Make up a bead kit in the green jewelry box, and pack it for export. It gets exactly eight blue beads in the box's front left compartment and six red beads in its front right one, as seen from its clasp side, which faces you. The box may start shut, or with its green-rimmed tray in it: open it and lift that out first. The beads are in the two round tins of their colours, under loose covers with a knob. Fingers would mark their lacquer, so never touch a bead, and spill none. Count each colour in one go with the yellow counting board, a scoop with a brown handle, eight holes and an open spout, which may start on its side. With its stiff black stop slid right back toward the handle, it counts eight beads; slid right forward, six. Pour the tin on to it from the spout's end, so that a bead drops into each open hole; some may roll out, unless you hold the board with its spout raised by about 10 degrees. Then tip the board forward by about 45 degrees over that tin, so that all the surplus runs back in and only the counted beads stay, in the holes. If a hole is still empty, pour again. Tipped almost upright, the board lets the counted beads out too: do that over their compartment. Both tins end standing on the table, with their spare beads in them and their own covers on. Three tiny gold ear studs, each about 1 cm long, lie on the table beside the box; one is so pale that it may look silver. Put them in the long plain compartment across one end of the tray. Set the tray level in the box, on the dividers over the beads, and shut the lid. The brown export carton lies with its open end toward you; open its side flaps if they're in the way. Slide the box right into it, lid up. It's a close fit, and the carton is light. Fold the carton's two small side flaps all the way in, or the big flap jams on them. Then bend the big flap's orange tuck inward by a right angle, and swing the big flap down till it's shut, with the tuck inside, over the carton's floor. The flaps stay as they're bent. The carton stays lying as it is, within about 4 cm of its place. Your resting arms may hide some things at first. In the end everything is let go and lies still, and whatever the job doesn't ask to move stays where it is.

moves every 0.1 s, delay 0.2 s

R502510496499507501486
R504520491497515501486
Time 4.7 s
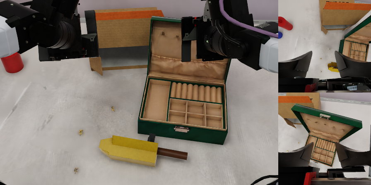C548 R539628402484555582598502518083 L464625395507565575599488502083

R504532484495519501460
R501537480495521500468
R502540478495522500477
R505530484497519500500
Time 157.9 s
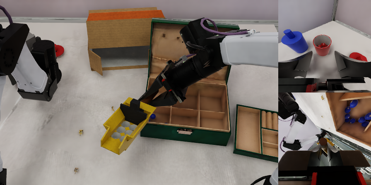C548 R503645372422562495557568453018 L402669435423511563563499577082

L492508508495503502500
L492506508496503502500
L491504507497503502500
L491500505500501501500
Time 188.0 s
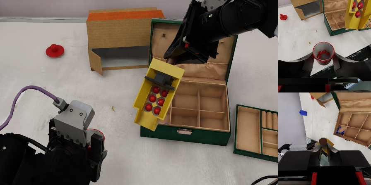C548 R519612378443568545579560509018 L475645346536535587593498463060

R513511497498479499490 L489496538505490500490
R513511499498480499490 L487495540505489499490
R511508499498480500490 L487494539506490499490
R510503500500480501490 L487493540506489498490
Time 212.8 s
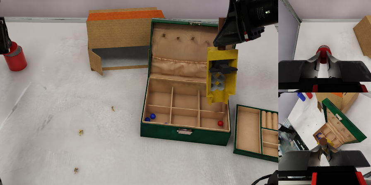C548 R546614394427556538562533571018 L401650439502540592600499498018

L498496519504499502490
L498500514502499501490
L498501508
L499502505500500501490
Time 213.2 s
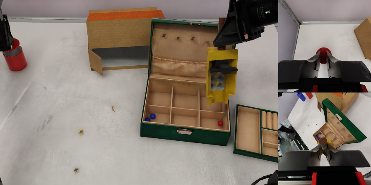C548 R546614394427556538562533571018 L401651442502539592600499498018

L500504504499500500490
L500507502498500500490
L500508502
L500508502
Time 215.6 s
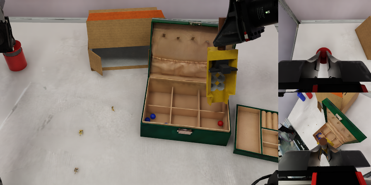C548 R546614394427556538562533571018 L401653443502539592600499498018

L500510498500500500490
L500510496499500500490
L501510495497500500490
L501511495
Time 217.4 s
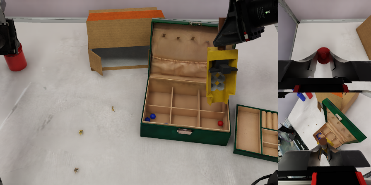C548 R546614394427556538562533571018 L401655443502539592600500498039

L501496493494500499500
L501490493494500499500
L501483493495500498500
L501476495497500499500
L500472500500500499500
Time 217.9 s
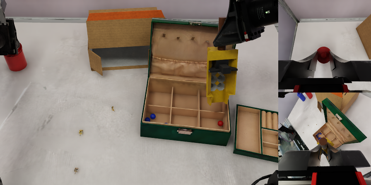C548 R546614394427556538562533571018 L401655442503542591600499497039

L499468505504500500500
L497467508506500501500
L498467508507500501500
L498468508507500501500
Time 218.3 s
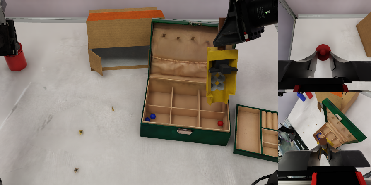C548 R546614394427556538562533571018 L402656440503546589600498497039

L498467508507500501500
L498467508507500501500
L498467508507500501500
L498469508507500501500
L499474507507500501500
L500485504504500500500
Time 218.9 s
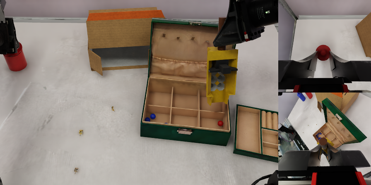C548 R546614394427556538562533571018 L402653441503545589600498497039

L501496502
L500502502
L500503501
L500503501
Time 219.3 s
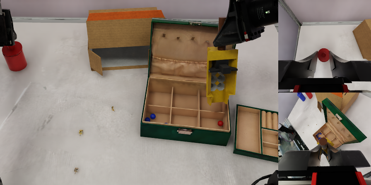C548 R546614394427556538562533571018 L401647442503540591600500497039

L501504501
L501504501
L501504501
L500504501
L500504501
L501503501
L500504503502500501500
L500505505504500501500
L499509504504500502500
L499515501
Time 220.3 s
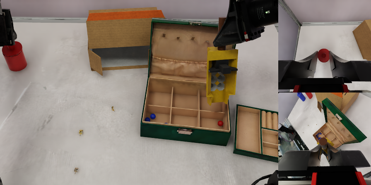C548 R546614394427556538562533571018 L401647443502539592600500497039

L500517498
L500521495
L501522494
L501522493
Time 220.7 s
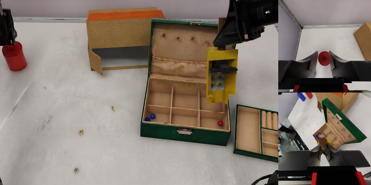C548 R546614394427556538562533571018 L401647445502535594600501498039

L501522492497500500500
L501521491495500500500
L502521490494500499500
L502520489493500499500
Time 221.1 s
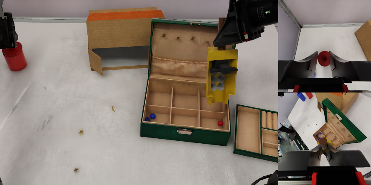C548 R546614394427556538562533571018 L401650445502535594600501498039

L502519489494500499500
L502519489494500499500
L502519489494500499500
L502519489494500499500
L502519489494500499500
L502517490494500499500
L502512493495500499500
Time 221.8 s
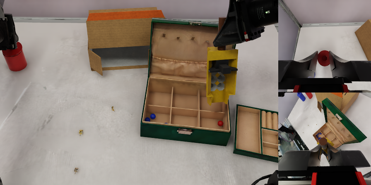C548 R546614394427556538562533571018 L401652445502536593600501498039

L501507497
L500503499
hold
hold
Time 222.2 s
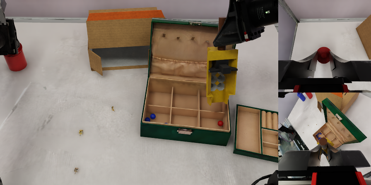C548 R546614394427556538562533571018 L401655443503540592600499497039

L500501500500500500470
L500501500500500500470
L500501500500500500477
L500500500500500501492
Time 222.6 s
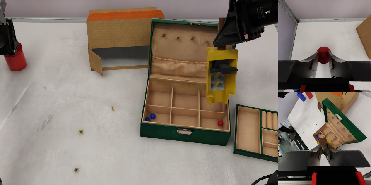C548 R546614394427556538562533571018 L401655443503540592600499497025

L500501500500500501492
L499500500500500500492
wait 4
L501500498498500500490
L501500496496500499490
L501495496497500499490
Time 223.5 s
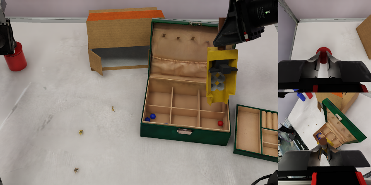C548 R546614394427556538562533571018 L401655443503540592600499497018

L501490496497500500490
L501489495
L501487494499500500490
L500486495
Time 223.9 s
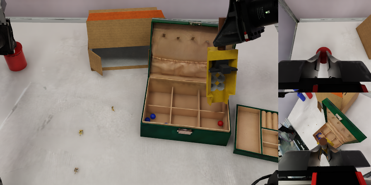C548 R546614394427556538562533571018 L401655442503541591600499497018

L500486498502500501490
L500485498
L500485499
L499485499
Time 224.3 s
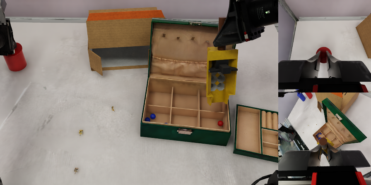C548 R546614394427556538562533571018 L402655442503542591600499497018

L500485499
L499486499503500501490
L500486500503500501490
L499488501504500501490
L499492502503500501490
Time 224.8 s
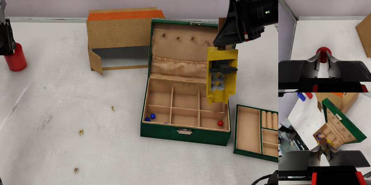C548 R546614394427556538562533571018 L402654441503543590600499497018

L499496502
L500498503
L499498503
L499498503
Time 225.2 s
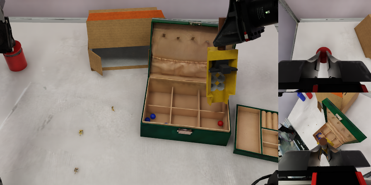C548 R546614394427556538562533571018 L402652441503541591600499497018

L499498502
L500499502
hold
hold
L499502500
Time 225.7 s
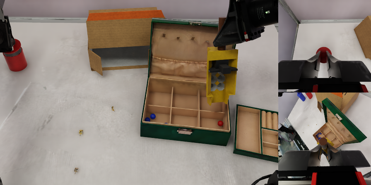C548 R546614394427556538562533571018 L402651441503540592600499497018

L499502500
L499502500
L500502500
L500502502501500500490
L499502503503500501490
L499506503
L499511502
L500516501
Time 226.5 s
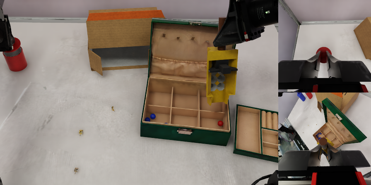C548 R546614394427556538562533571018 L401650442502538593600500497018

L500519501
L500519499497500499490
L500516499497500499490
L500513498496500499490
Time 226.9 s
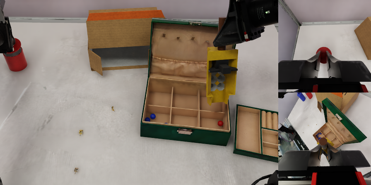C548 R546614394427556538562533571018 L401653442502536593600501497018

L501513497496500499490
L501513497496500499490
L501513497496500499490
L501513497496500499490
L500513497496500499490
L500512497496500499490
L500510497496500499490
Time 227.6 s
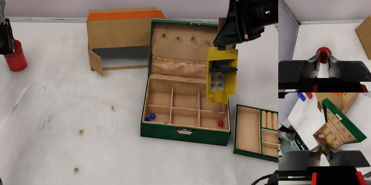C548 R546614394427556538562533571018 L401654442502537593600501497018

L501507498497500499523
L501505498498500499523
L501505498498500499520
hold
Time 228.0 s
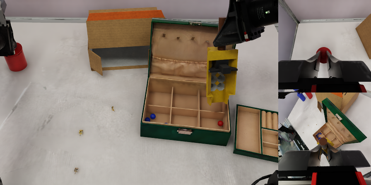C548 R546614394427556538562533571018 L402656442503539592600500497038

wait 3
L501499498498500499500
L502498495496500499500
L502491495496500499500
L501485495495500499500
L501478495496500499500
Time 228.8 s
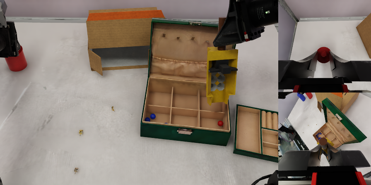C548 R546614394427556538562533571018 L402656441503540591600500497040

L500471497
L499468502503500501500
L498464507507500502500
L498465509509500502500
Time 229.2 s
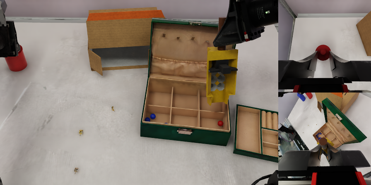C548 R546614394427556538562533571018 L402656439504547588600498497040

L497466509509500502500
L497467509509500502500
L498466509509500502500
L498466509509500502500
L498466509509500502500
L498469509509500502500
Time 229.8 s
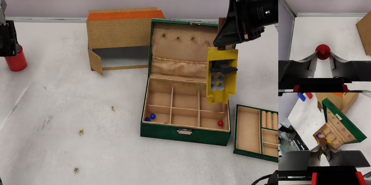C548 R546614394427556538562533571018 L402655439504547588600498497040

L498476507507500501500
L499489504504500501500
L500499502
L501504501
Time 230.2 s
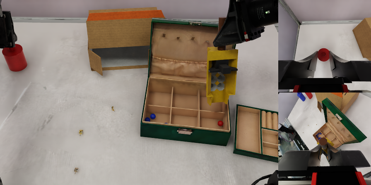C548 R546614394427556538562533571018 L402647441503540591600500497040

L500504500
L499505500
L500505500
L501505500
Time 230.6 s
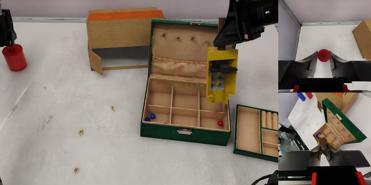C548 R546614394427556538562533571018 L402646441503539592600500497040

L501506500
L500506499
L500506499
L500505499
R500497493497501500490 L500506499
R500495486495501500490 L500505499
R499491481494503499490 L500505499
R499485478494504499490 L500504499
R495476488500506499490 L500503499
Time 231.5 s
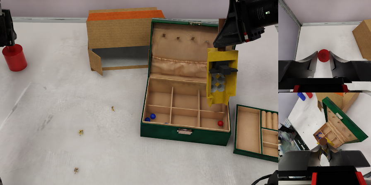C548 R546615393427557537562535570018 L401647442503539592600500497040

R491469499505508500490 L500502499
R478473506503509501490
R466478512500510503490
R459484515497510504490
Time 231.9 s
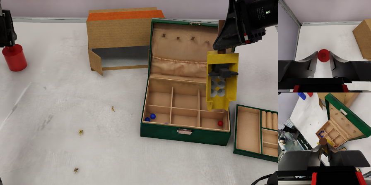C548 R544612389428559538565537566018 L401647442503540592600500497040

R457487514496510505490
R457490516495510505490
R456492516495509505490
R465490516497508504490
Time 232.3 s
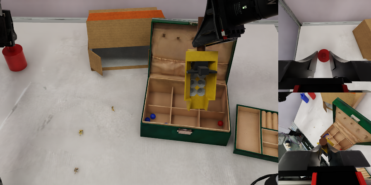C548 R530611388428559536566544561018 L401647442503540592600500497040

R464489517497509505490
R462488518497510505490
R455488518496510506490
R460488517498508505490
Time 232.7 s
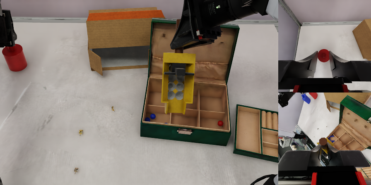C548 R519612389428561533568550554018 L401647442503540592600500497040

R461490517497509506490
R461490517497510506490
R454490516496510506490
R460489515498508506490
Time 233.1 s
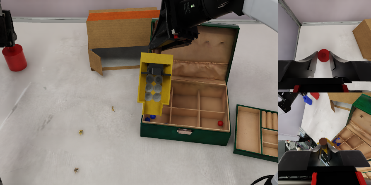C548 R507614390428562531568556546018 L402647441503540592600500497040

R459491515497508506490
R459492516496509506490
R453492516495509506490
R459491514497508506490
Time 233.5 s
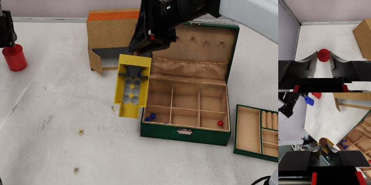C548 R496617390428564528569561540018 L402647441503540592600500497040

R459493512497508506490
R459494512496509506490
R453494513495510507490
R458493512497508507490
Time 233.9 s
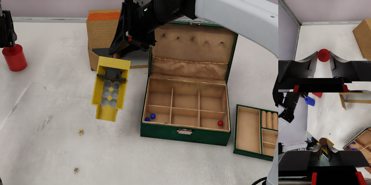C548 R484620390428565525570565530018 L402647441503540592600500497040

R459496511496509507490
R459497511495509507490
R452496513494510507490
R459494512496508507490
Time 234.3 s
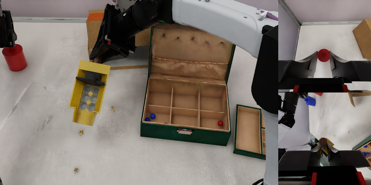C548 R473624390429566522570568520018 L402647441503540592600500497040

R458498509495509507490
R460500507494510507490
R454501508494511508490
R459497508496509508490
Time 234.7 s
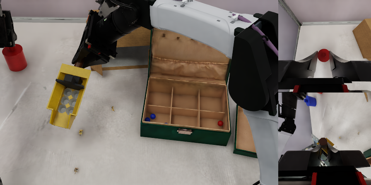C548 R462629390429567519570571510018 L402647441503540592600500497040

R459501507495509508490
R459501507494510508490
R454502508493511509490
R461499507495509509490
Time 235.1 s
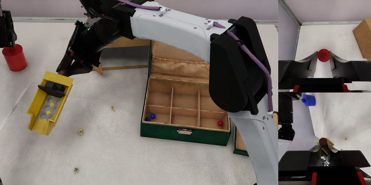C548 R451635389428568517569573499018 L402647441503540592600500497040

R463505502494509508490
R465508500492510508490
R462511501491511509490
R465507503493510509490
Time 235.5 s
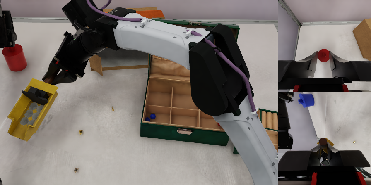C548 R443642387428568515567573489018 L402647441503540592600500497040

R468510499493509509490
R470510495492508510490
R469512493491508512490
R475511494493506510490
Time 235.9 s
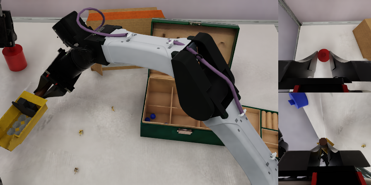C548 R435651384428568512564573475018 L402647441503540592600500497040

R484523492492505507490
R491526492492504505490
R495523494493503505490
R495518498497502504490
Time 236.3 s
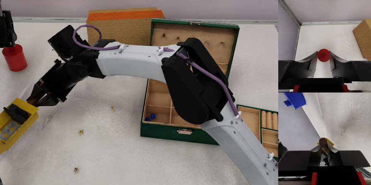C548 R432659381426567510560572466018 L402647441503540592600500497040

R493512502501500504490
R494509504504500504490
R494506504504500503490
R495507504503500503490
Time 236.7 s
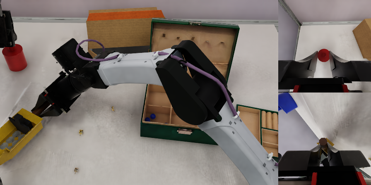C548 R433665380427568509560570463018 L402647441503540592600500497040

R495506504503500503490
R495507504503500503490
R495507503503500503490
R496507503503500502490
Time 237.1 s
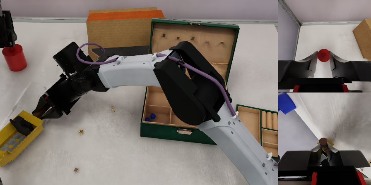C548 R433668380427567509560571463018 L402647441503540592600500497040

R496505503503500502490
R498504502502500501490
R499502501501500500490
R499502501
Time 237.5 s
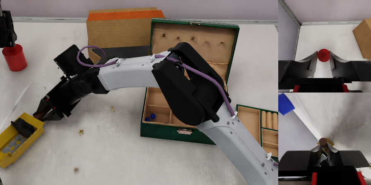C548 R433669380427568509561570463018 L402647441503540592600500497040

R499502501
R499502501
R499502501
R499502501
R499502501
R499502501501500500529
R499502501501500500529
R499502501501500500525
R499502501
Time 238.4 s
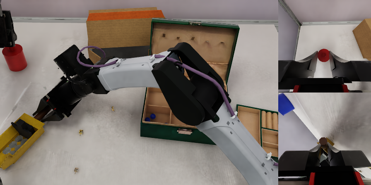C548 R433669380427568509561570463032 L402647441503540592600500497040

R499502501
R500503501
R500502500
hold
hold
